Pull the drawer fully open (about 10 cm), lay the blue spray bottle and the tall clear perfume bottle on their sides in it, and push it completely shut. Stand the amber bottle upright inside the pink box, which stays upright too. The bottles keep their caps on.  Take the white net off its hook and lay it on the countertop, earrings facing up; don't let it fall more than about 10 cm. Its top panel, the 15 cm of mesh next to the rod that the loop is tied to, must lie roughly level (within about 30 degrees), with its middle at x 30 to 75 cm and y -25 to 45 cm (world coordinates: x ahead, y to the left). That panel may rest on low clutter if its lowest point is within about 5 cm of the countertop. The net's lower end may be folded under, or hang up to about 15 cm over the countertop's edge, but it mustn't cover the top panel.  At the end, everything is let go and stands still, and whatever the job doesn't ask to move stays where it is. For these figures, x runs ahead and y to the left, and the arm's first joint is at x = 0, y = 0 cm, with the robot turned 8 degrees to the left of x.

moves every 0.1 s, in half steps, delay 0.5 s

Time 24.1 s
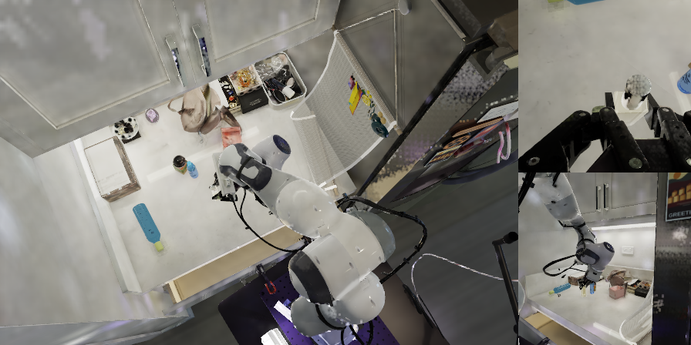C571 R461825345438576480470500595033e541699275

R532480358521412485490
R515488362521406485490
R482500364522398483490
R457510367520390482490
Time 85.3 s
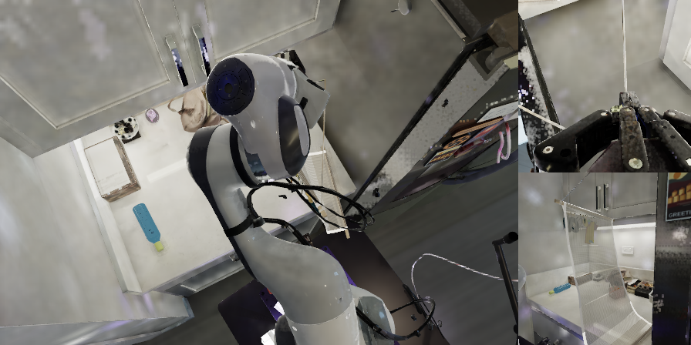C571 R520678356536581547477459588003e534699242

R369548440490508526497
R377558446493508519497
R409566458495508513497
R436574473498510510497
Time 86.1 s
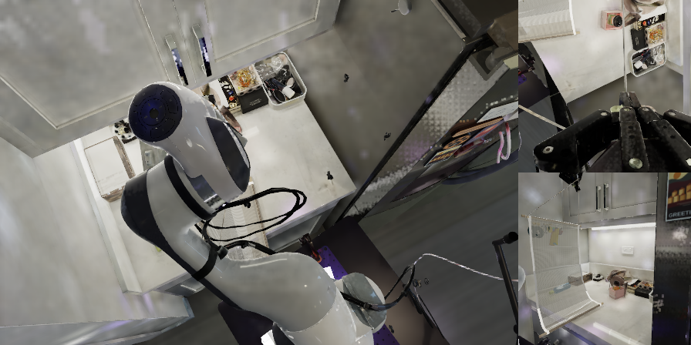C571 R477690336512593535488466593003e532699246

R617602546509506499497
R627606543509506499497
R628610541509506499497
R627614539511504500497
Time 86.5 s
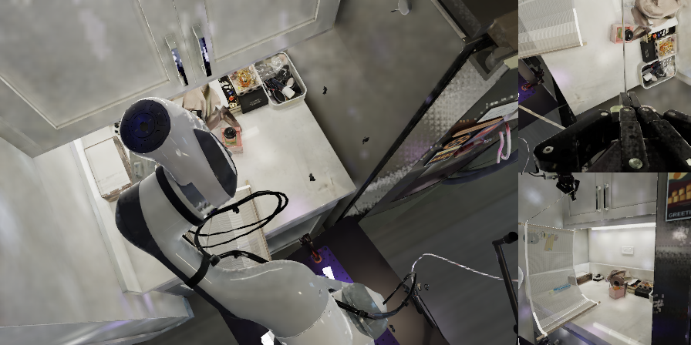C571 R475700336510594533490468594003e533700239

R622616539511504500497
R620618538511502500497
R618618538511502500497
R618618538509502499497
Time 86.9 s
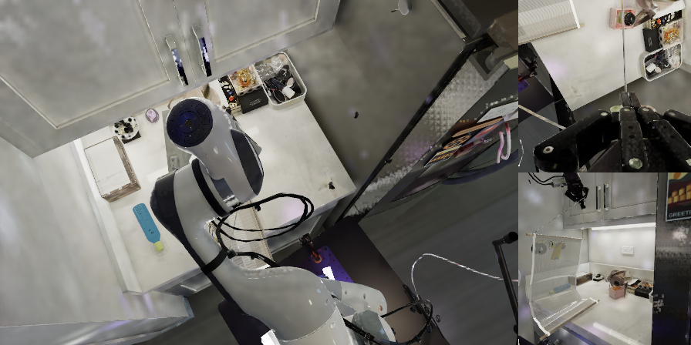C571 R488711344512594533490468594003e535702231

R618618538509502499497
R618618540510500497497
R620616540510500497497
R618616540510500497497
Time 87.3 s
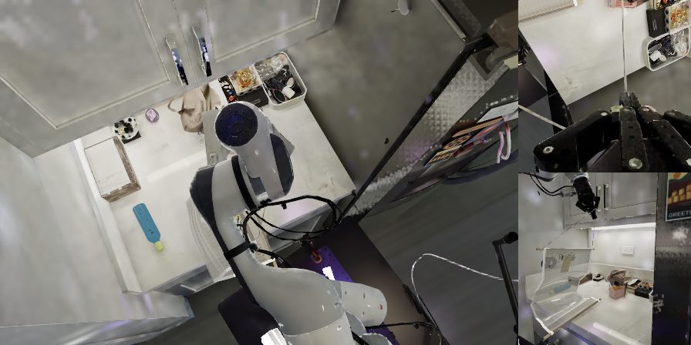C571 R505726351514593534491467594003e537705223

R618614540510502495497
R617612541510502495497
R614610543508502495497
R614610544508500497497
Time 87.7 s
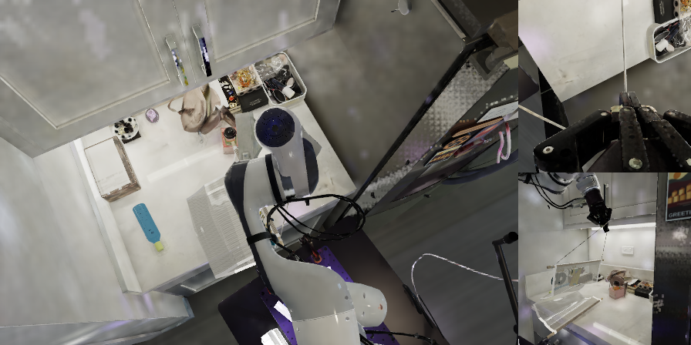C571 R523745360514593535490466593003e538706220

R609608545506500496497
R607608546506500496497
R597606542506500496497
R590606539506498496497
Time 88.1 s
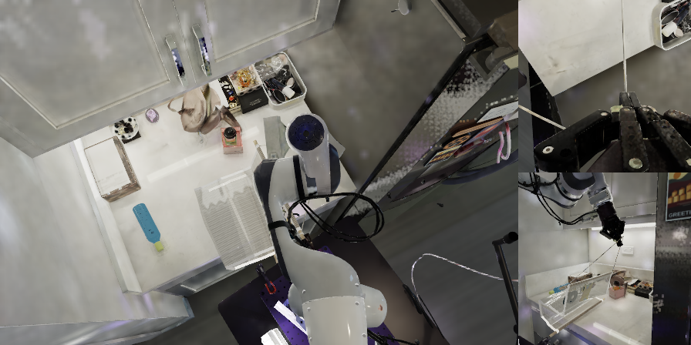C571 R540760366515591538491463592003e539705222

R578606532506498496497
R566612524
R550610515503498497497
R541602512505498498497
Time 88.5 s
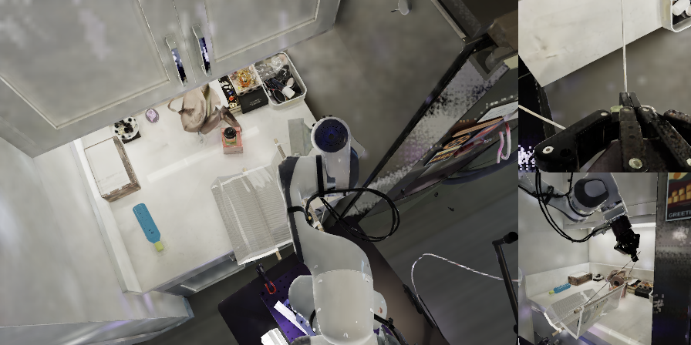C571 R556774374516590540490462592003e540702229

R528590505505498498497
R521582502507498498497
R514572497507498498497
R508564495507498498497
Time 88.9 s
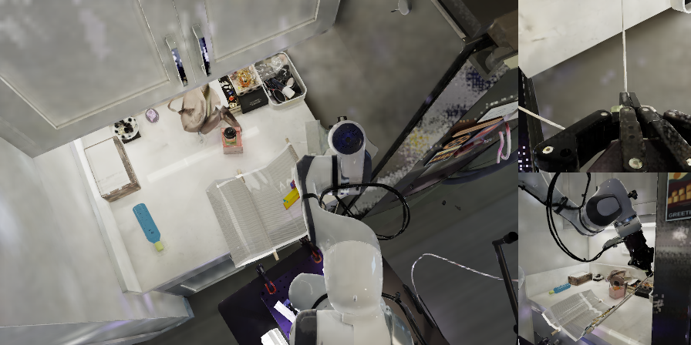C571 R567788379517589541490460591003e542699239

R503550493
R501538492
R501526492
R499516491
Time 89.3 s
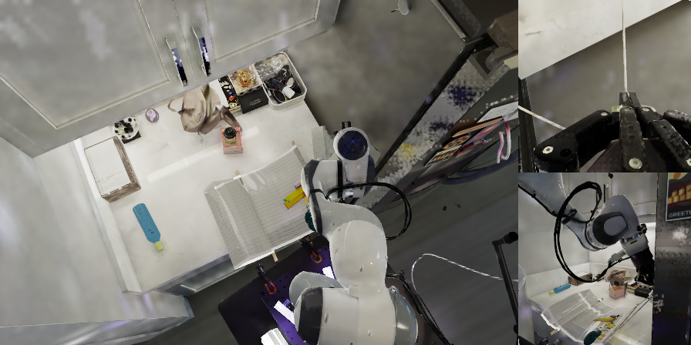C571 R572799381518589543489459590003e544697248

R499512491
R499508491505504498497
R499508491505504498497
R497508490
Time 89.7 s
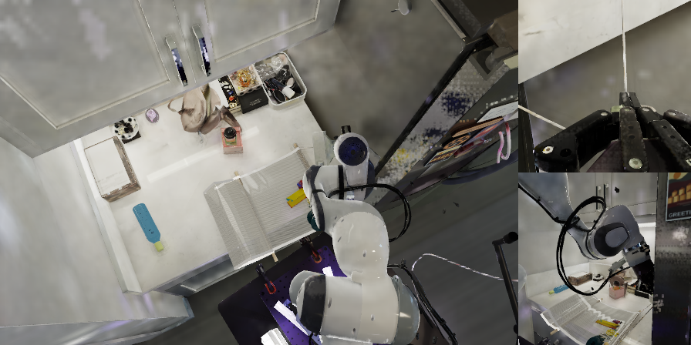C571 R573804381517588543488458590003e545696252

R497508490
R497506490
R497506490
R497504490
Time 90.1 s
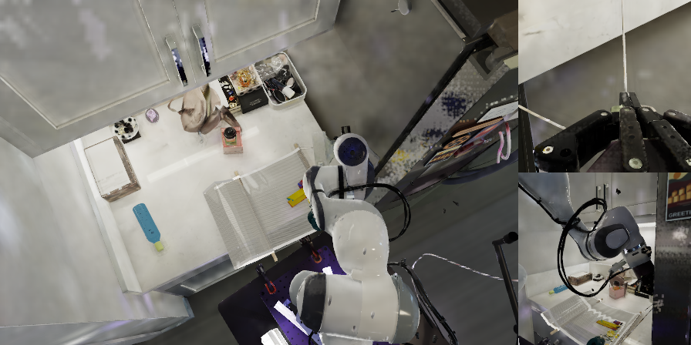C571 R573805381518588544488458590003e545696252

R497502492
R496500494
R496500494
R495500496
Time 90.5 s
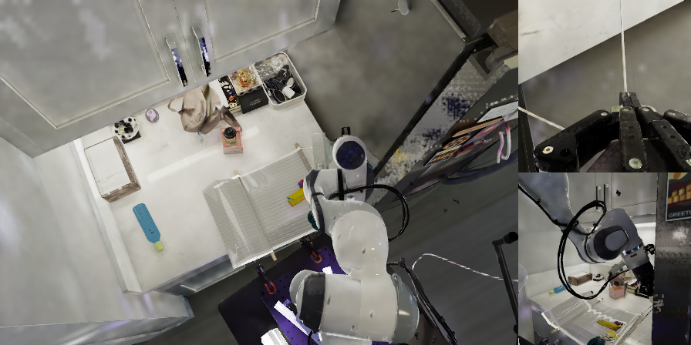C571 R573806381519587545489456589003e545696252

hold
hold
hold
R499500502497500501525
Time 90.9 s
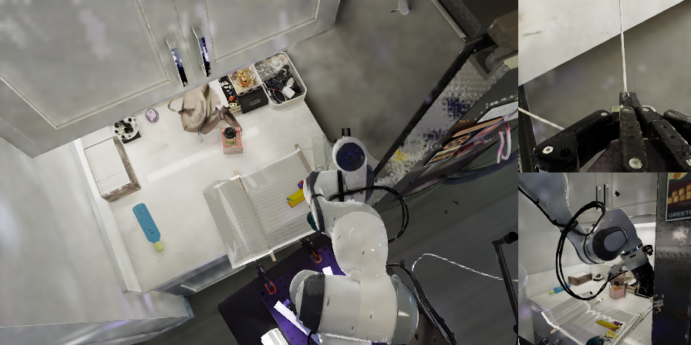C571 R573806380519587545489456589003e544696252

R499500502497500501525
R499500502497500501524
R499500502499500502514
hold
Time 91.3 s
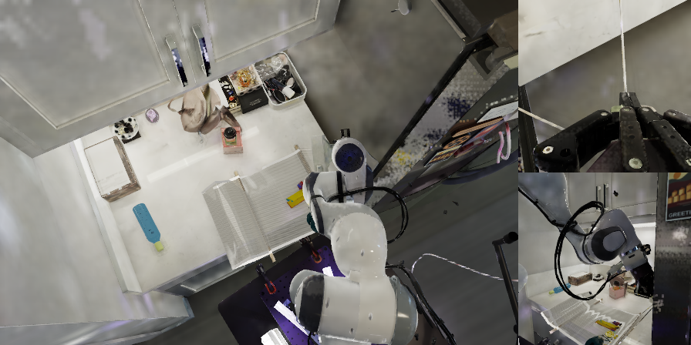C571 R573806380519587545489456589003e544697251

hold
hold
hold
R501498503
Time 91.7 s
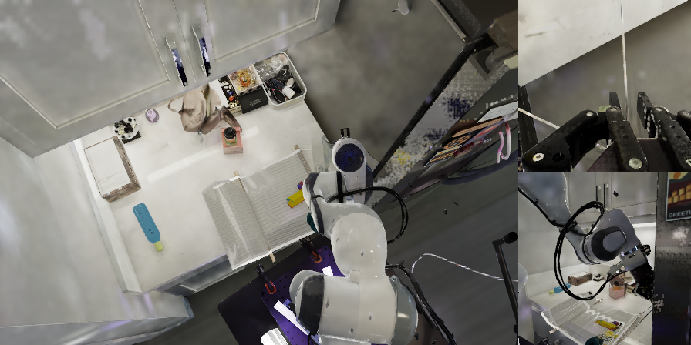C571 R573806380519587545489456589028e544697251

R500498504
R500498504
R500498504
R498488499
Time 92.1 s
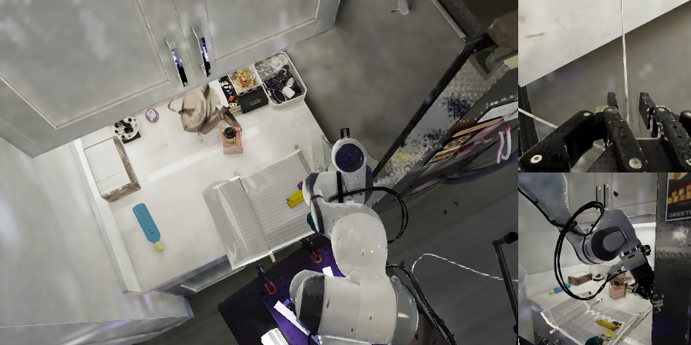C571 R573806380519587545489456589028e544697251

R497480492
R490458481
R485438466
R462418449
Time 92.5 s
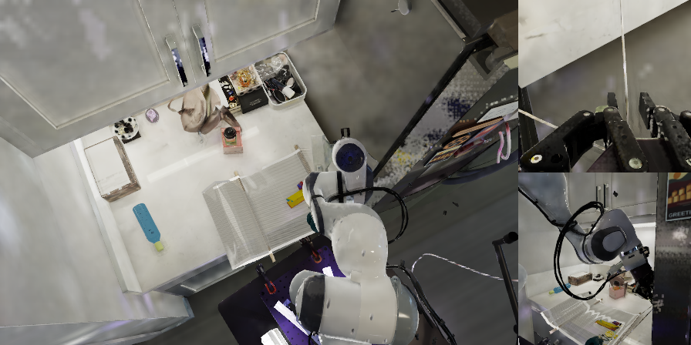C571 R573806380518587545490456589028e545697251

R444406435
R415400420
R398398409
R389402401504502495500
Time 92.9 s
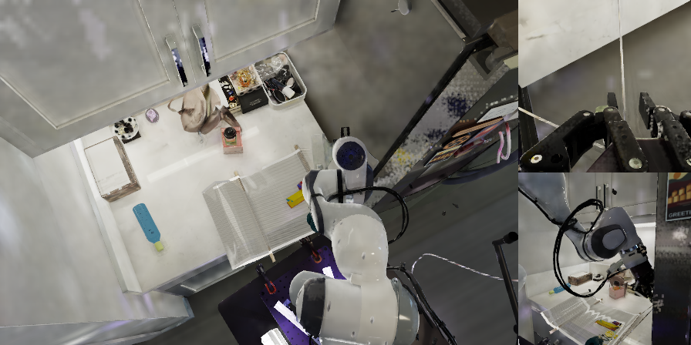C571 R571803379517588544490457590028e544697247

R387406398504504495500
R393412400506506496500
R400414405506506496500
R423430427506506496500
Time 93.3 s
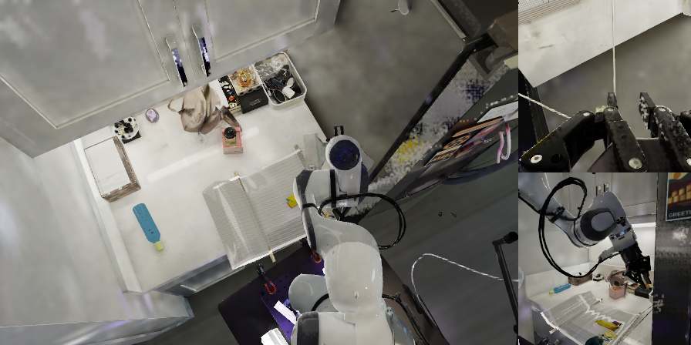C571 R560790372516589543488458590028e542702231

R444444446505508498500
R475468471503508497500
R496486488503508499500
R506498500501508498500
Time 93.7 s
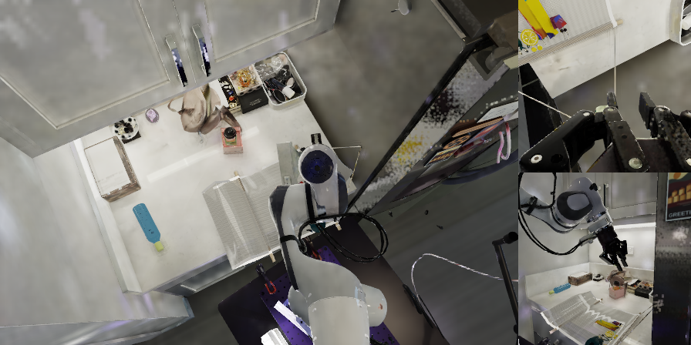C571 R541776358516589544486458590028e541710212

R507502503501508498500
R509502504501508498500
R509502506501508498500
R509502506501506498500
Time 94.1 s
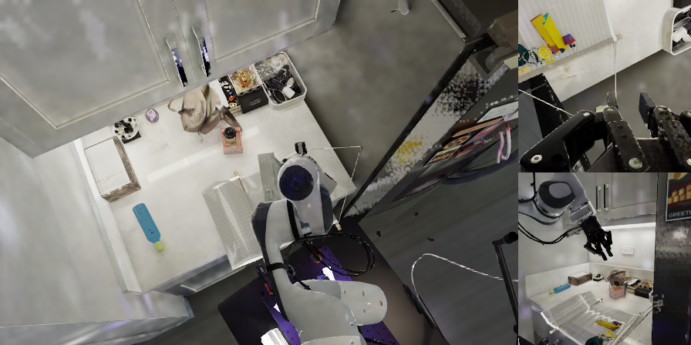C571 R533768351516588545486457589028e542717203

R509500506501506496500
R507500505
R505500504
R503498503
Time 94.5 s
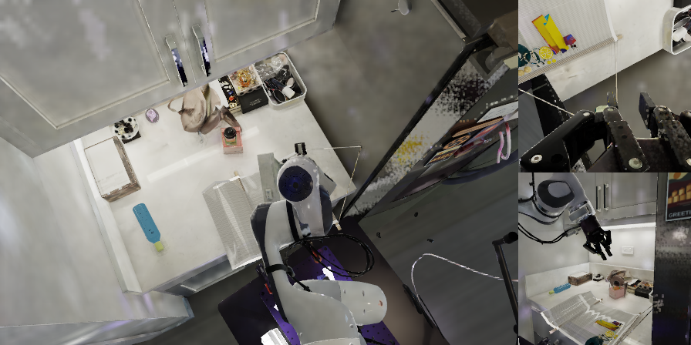C571 R533768351517588545487457589028e541717203

R501498503
R501496503
hold
hold
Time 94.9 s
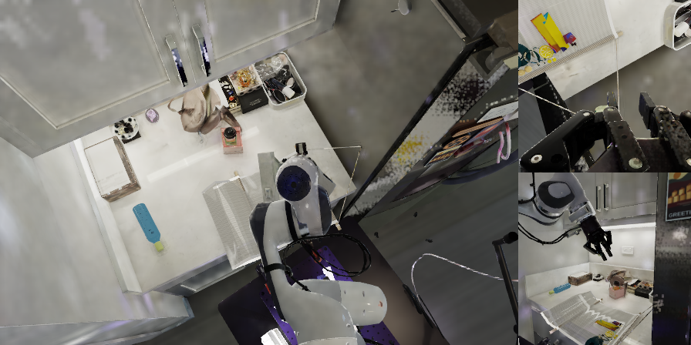C571 R534769351519588545489457589028e540717203

hold
hold
hold
hold
hold
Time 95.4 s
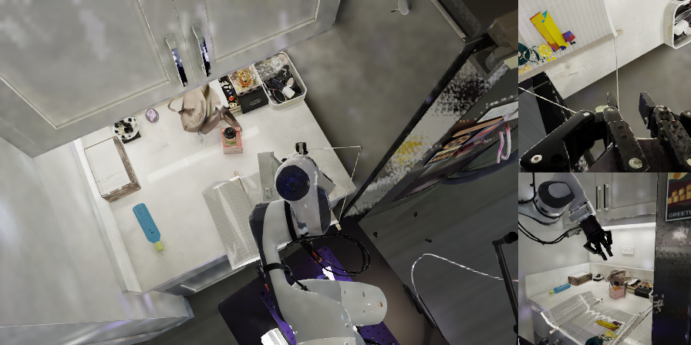C571 R534768351519587545489457589028e540717203

hold
hold
hold
hold
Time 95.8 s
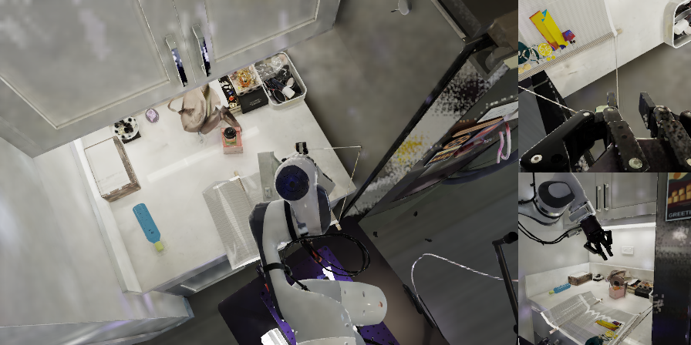C571 R534768351520587545489457589028e540717203

hold
hold
hold
hold
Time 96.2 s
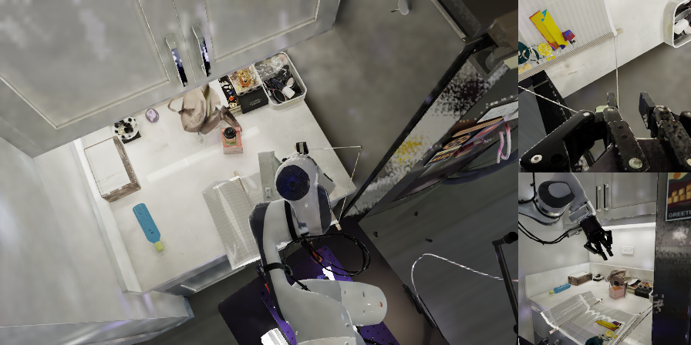C571 R534768351519587545489457589028e540717203

done
